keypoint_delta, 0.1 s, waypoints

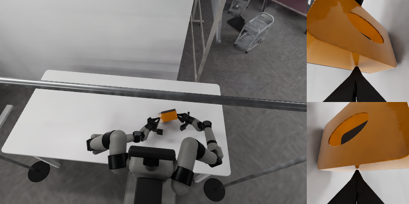R 197 1184 627, -87 16 47, -4 -97 24, 0. L 60 1183 596, 67 16 73, 5 97 -25, 0. Camera 1275, 1 85 53, 100 -2 0

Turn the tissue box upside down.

R492513472496494496496494496 L511514469498492503498492501
